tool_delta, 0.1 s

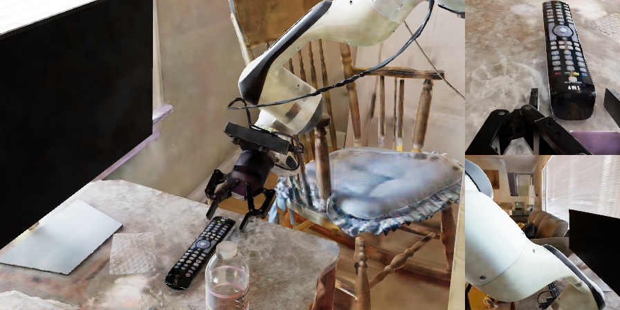R -15 685 949, -43 50 -75, -89 -10 44, 72. Camera 702, 0 49 87, 100 0 0

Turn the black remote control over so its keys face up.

R527504473501501500516
